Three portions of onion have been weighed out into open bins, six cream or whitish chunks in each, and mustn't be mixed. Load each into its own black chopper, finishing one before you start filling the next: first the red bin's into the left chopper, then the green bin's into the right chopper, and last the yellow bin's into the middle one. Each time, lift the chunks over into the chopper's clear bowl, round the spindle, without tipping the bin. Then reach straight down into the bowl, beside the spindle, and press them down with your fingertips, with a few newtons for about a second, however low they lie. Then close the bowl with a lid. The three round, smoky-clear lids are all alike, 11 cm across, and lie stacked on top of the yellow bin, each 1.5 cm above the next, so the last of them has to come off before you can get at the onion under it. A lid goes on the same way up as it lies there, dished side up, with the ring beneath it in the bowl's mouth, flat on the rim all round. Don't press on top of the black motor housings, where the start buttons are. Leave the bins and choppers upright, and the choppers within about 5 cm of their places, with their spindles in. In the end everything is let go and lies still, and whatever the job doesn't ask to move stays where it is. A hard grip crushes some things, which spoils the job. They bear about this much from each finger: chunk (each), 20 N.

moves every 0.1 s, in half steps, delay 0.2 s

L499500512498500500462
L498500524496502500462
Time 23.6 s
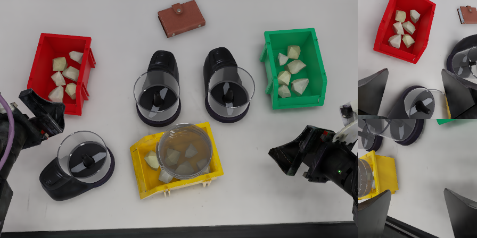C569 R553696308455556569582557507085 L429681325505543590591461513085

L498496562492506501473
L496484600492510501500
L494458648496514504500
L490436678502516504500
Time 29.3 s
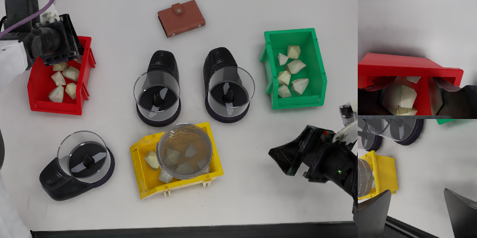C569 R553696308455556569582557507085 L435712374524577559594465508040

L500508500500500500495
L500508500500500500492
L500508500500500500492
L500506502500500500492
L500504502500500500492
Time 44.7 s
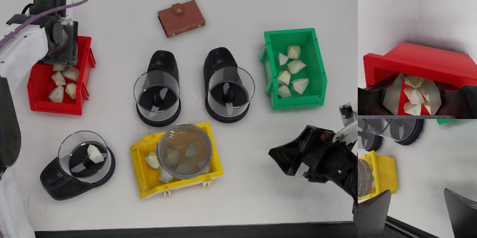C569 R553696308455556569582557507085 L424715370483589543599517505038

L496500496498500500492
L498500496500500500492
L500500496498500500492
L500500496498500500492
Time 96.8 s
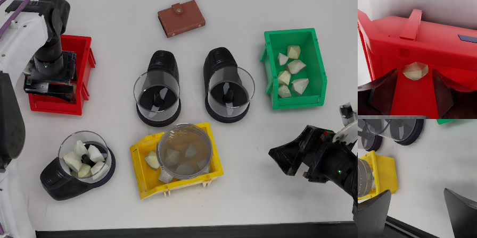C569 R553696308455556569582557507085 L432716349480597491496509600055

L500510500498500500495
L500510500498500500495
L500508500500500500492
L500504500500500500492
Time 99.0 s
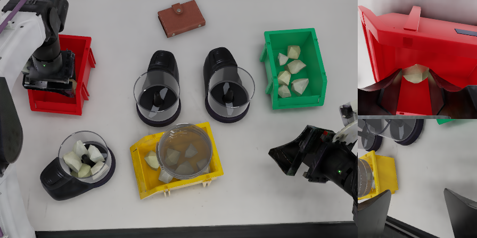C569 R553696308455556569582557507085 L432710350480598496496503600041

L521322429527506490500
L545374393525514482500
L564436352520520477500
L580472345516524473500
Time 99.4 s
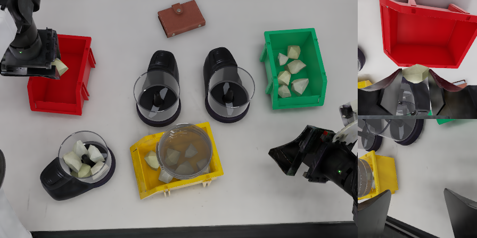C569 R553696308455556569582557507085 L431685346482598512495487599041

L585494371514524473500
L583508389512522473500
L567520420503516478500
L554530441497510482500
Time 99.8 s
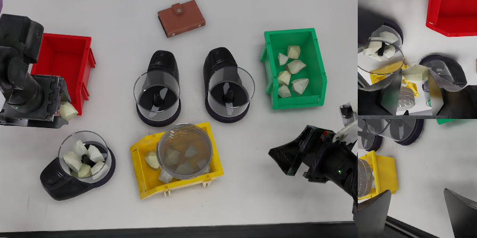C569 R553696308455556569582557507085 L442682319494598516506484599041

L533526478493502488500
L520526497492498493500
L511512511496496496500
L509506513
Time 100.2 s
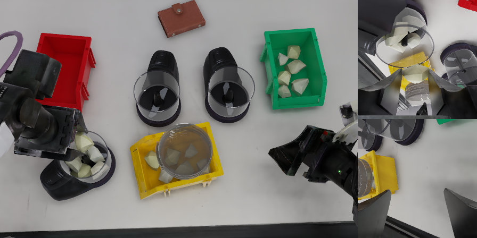C569 R553696308455556569582557507085 L448687307502599512513488598041

L507500510
L507496509502496496500
L505496508502496496500
L505496508502496496500
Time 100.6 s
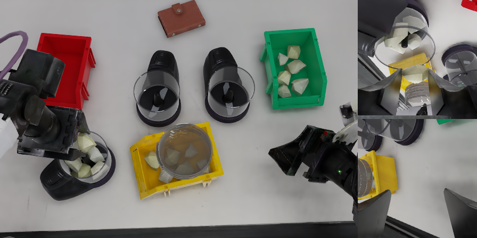C569 R553696308455556569582557507085 L449688307502599510513490599041

L505496508
L503496508
L502498506
L502498504
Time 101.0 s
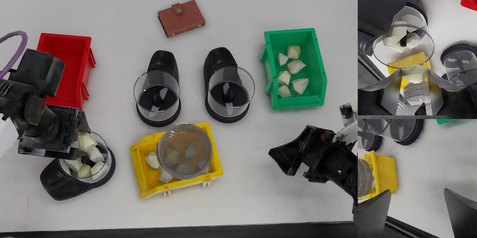C569 R553696308455556569582557507085 L449688308503599510512489599041

L500496504
L500496504
L500496502
L500496502
L500496502
L500496502
L500496502
L500496502
L500496502
L498492504510506507500
L496488504517512511500
L490478505538528531500
L481468509557540546500
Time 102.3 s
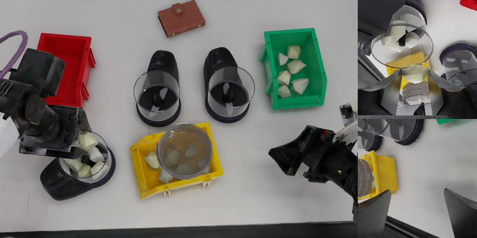C569 R553696308455556569582557507085 L450688308503599511512489599041

L471470508570548563500
L459480509573548573500
L453502517563542574500
L454514525555534574500
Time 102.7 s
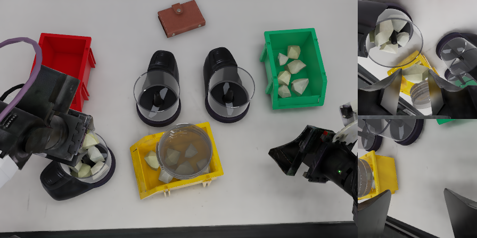C569 R553696308455556569582557507085 L451683308492592537535468588041

L460524529536520560500
L468528528521512547500
L474518524512502531500
L477514517509500521500
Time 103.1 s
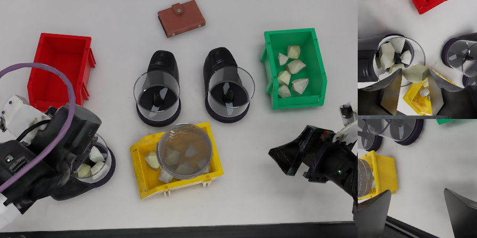C569 R553696308455556569582557507085 L448685309478577560561463570041

L479514509505498516500
L480512505505498512500
L482514503503498512500
L482514501503498512500
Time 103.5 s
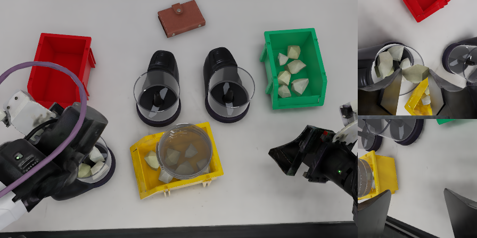C569 R553696308455556569582557507085 L447685311474574562565465568041

L484512501501498510500
L490506501502498506500
L496500502
hold
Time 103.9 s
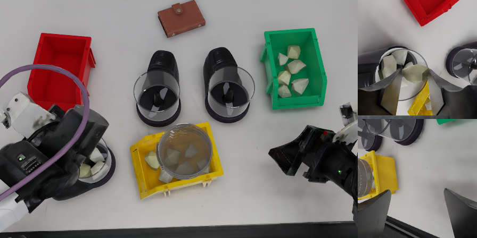C569 R553696308455556569582557507085 L445687311471572562565468568041

hold
hold
hold
L502514500494500504500
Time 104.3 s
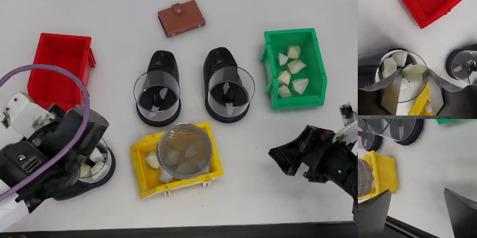C569 R553696308455556569582557507085 L445687311470572563566468568041

L504526502490500507500
L504538504483500511500
L502542504483500511500
L502534506485498509500
L503524508488498507500
L502512506492498503500
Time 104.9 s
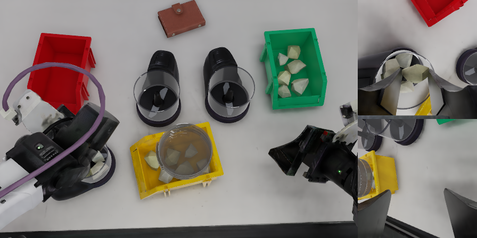C569 R553696308455556569582557507085 L445693311465575557567478570041

L503500508
L503488508502498496514
L502488506502498496508
L502488506502498496506
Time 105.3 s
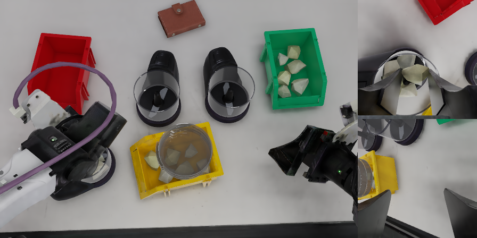C569 R553696308455556569582557507085 L445697311462576553568484571042

L500488504
L500488504
L500488504
L500490504
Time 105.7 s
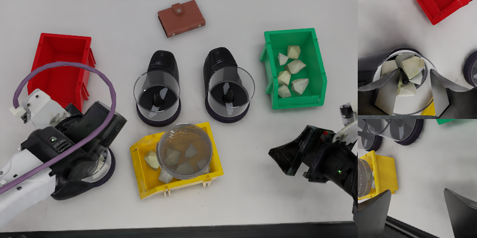C569 R553696308455556569582557507085 L445697312463576553568483571049

L502492502
L502494502
L504496500
hold
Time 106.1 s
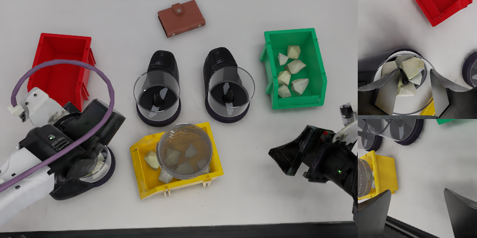C569 R553696308455556569582557507085 L445696312462576553567483572049

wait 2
L504488494504502494500
L507478490511506491500
L517464481507496490495
L528458472498488494495
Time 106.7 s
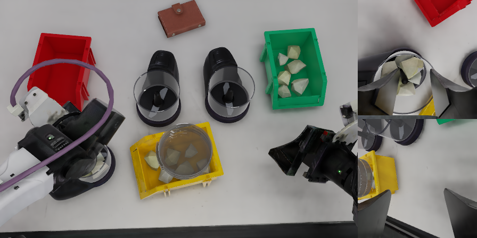C569 R553696308455556569582557507085 L445694312463575554567481572049

L543474461480476503490
L547490455465466512490
L535508448459462517490
L524514441457460519490
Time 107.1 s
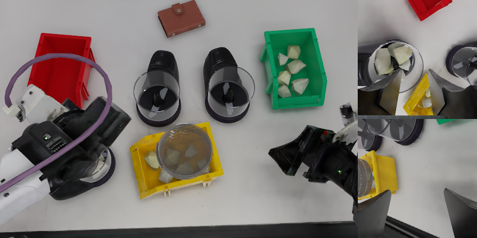C569 R553696308455556569582557507085 L452686311465576554562476574040

L508512442465468516490
L500506446471474514490
L491508455479484511490
L490508463483490509490
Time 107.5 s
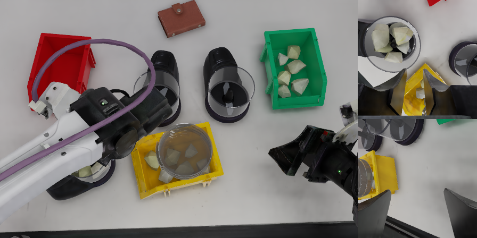C569 R553696308455556569582557507085 L459685308454581536550490586026

L492510471487496509490
L494510476488498507492
L497512480490500507493
L497512480490502507495
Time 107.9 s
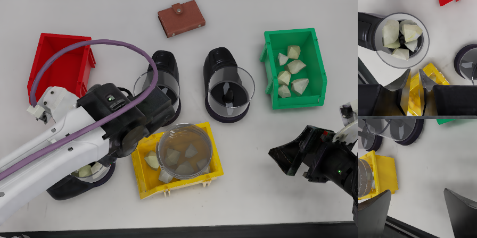C569 R553696308455556569582557507085 L458685306451582530545494589012

L497512484492502505495
L497508488494500504500
L495504492
L496504494
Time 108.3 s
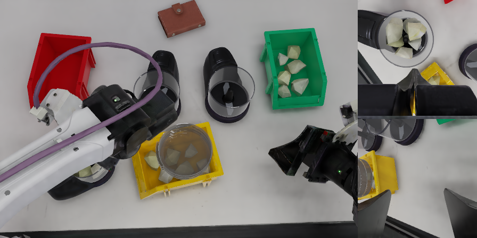C569 R553696308455556569582557507085 L458686304450582528546498589000

L496504498
L498504498
hold
hold
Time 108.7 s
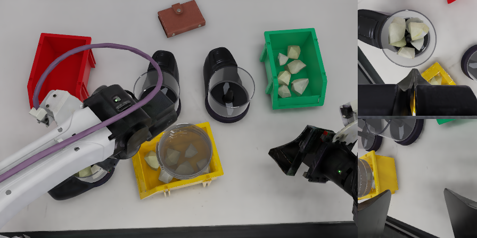C569 R553696308455556569582557507085 L458686303449582527545499589000

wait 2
L490502503498494494500
L482502507495488486500
L463506514488472465500
L446506523485460447500
L444500524486456437500
L458498523488462433500
L485498519494478445500
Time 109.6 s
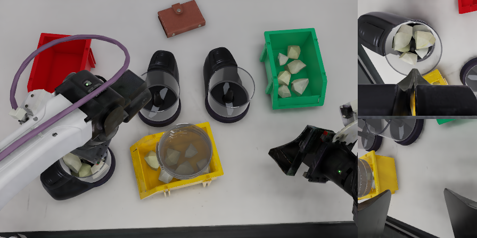C569 R553696308455556569582557507085 L450688305456589512528501596000

L499502514495488458500
L511500511500498472500
L511496509503502480500
L507496509505502488500
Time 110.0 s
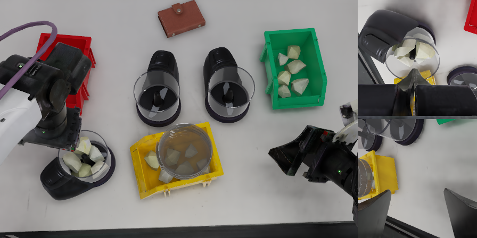C569 R553696308455556569582557507085 L444688306477597500511503599000

L503494510507502490500
L499494510507500492500
L499494510508500495500
L499494510506500496500
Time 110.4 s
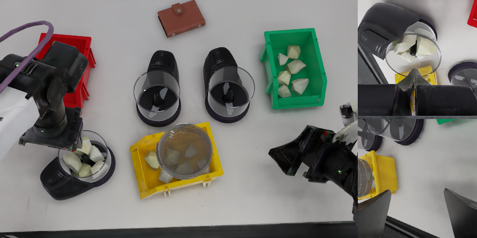C569 R553696308455556569582557507085 L446688306481598499512504599000

L500494506506502498500
L500496504
L500498504
hold
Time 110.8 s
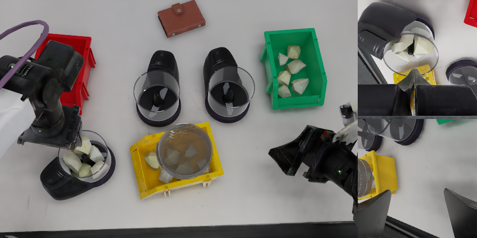C569 R553696308455556569582557507085 L446688307483599501512501599000

hold
hold
L494502498498506500500
L490504495496514502500
L485506491494530502500
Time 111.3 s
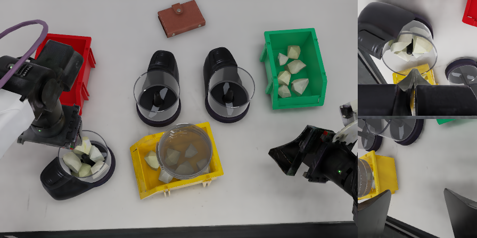C569 R553696308455556569582557507085 L446687307483599502513500599000

L483510487490542501500
L479512485488550503500
L479510487488554503500
L479510487488556503500
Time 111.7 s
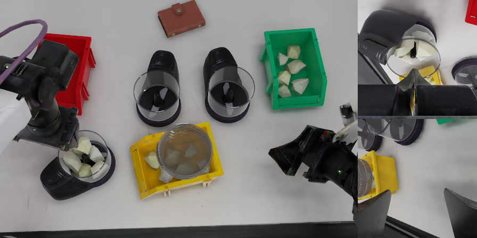C569 R553696308455556569582557507085 L443688307483599501524503597000

L477512486488556503500
L481522489484548503500
L485528491482538505500
L490532495482526505500
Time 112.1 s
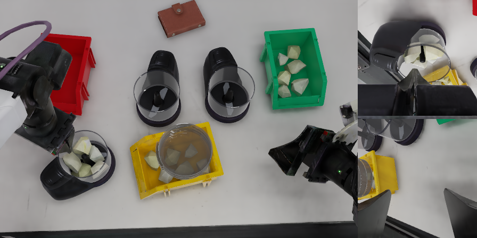C569 R553696308455556569582557507085 L440689305483599500547508588000

L494538498480516505500
L496536498482508505500
L496532498484504505500
L496528496486502505500
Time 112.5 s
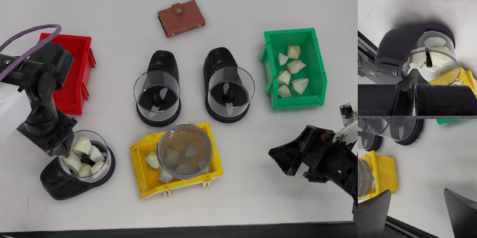C569 R553696308455556569582557507085 L439693304482598495558515580000

L496526496486502505500
L498522496490500503500
L498516496492500503500
L498512498494500504500
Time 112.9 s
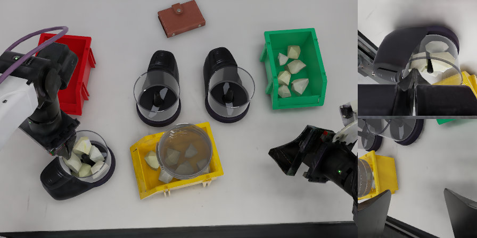C569 R553696308455556569582557507085 L439696304481598490558520579000

L498512498494500504500
L498512498494500504500
L498510498494500502500
L498508498
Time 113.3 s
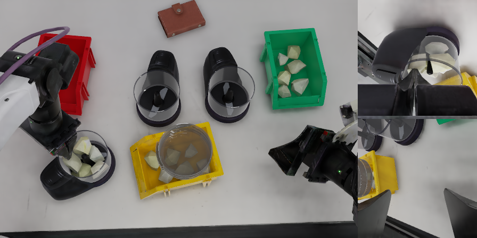C569 R553696308455556569582557507085 L439696304481597489559520579000

L498506498
L498506500
L498504500
L498504500
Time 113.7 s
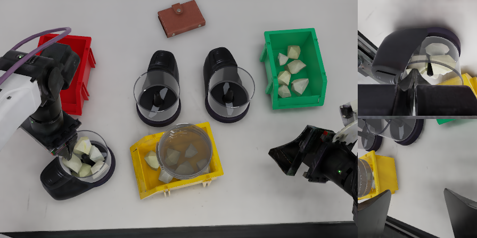C569 R553696308455556569582557507085 L439697304480597488559522578000

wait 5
L500506500498500502500
L502510500496500502500
L502514500494500504500
L502518498492500503500
L502516498492500503500
L502516498
L502516498
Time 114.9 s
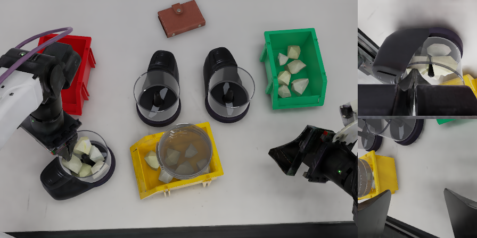C569 R553696308455556569582557507085 L439697304480597485559524577000

L502516498
L502516498
L502516498
L502516498
L502516498
L502516498
L502516498
L502516498
L502516498
L502516498
L502516498
L502516498
L502516498
L502516498
L502516498
L502516498
L502504498504500500500
L502492498510500499500
L502470498522500495500
L502448496534500494500
L502442498535500492500
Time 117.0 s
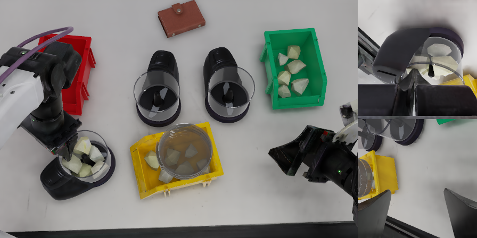C569 R553696308455556569582557507085 L439697304480597485559524577000

L502440502532500494500
L502462502520500495500
L502478498510500499500
L502486498506500500500
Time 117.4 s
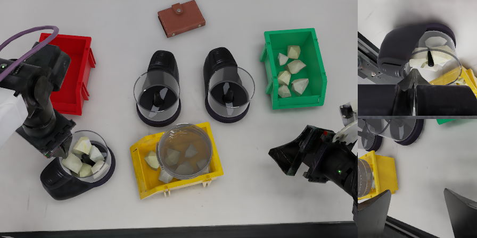C569 R553696308455556569582557507085 L439691303483599499559511580000

L502486498506500500500
L502486498506500500500
L502486498506500500500
L500486498506500500500
L500486498506500500500
L500490500
L502494500
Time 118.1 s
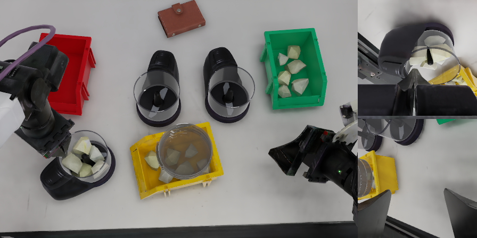C569 R553696308455556569582557507085 L438690304483599501559509580000

hold
hold
hold
hold
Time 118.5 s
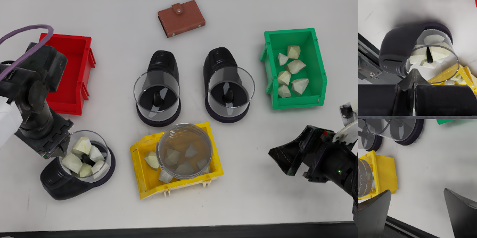C569 R553696308455556569582557507085 L438689303483599503559508580000

hold
L510498501506500504500
L518496497509500509500
L533492492517500515500
L537488488523498520500
L535488486527496522500
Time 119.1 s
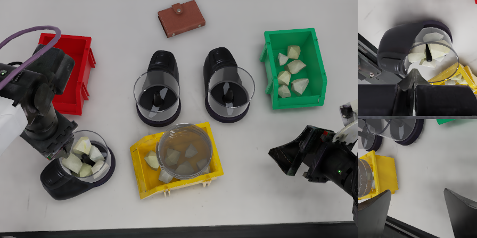C569 R553696308455556569582557507085 L441689303481598505560508579000

L531490486527492524500
L525492488526490526500
L523494487526490528500
L525492490528490528500
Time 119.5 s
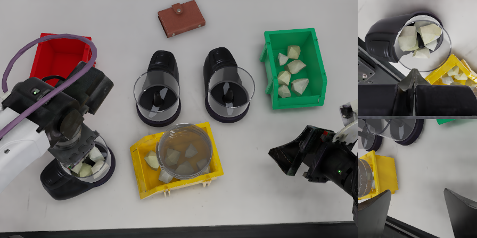C569 R553696308455556569582557507085 L449686301473594518563503578000

L525492492528488528500
L520492497526488526500
L516488503525488522500
L503486508519490513500
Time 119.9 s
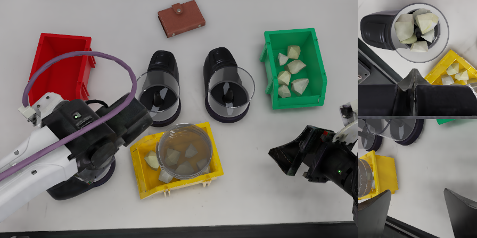C569 R553696308455556569582557507085 L456686297462588529563502577000

L495488510511490509500
L489490509508492507500
L491492509504496506500
L493494508504498504500
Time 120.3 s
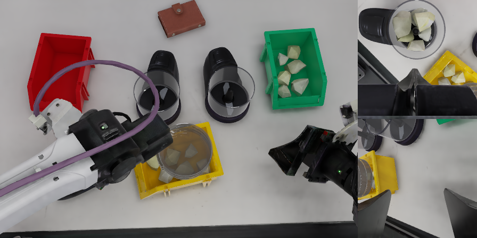C569 R553696308455556569582557507085 L458685297456583534561499580000

L493496508
L496496506
L498498504
hold
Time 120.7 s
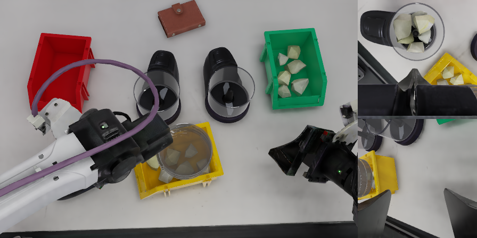C569 R553696308455556569582557507085 L457684297455582535560499580000

hold
hold
hold
L506500504494508500522
